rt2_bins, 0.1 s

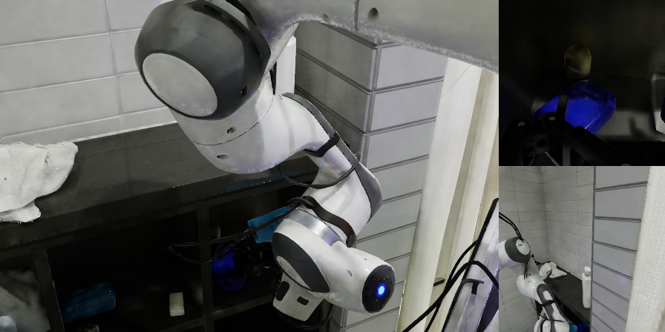R 472 -304 81, 81 -43 -39, -47 -89 1, 88. Camera 73 412 738, 43 -75 -51, -87 -50 0

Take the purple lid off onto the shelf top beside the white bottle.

0 134 126 126 128 128 128 0
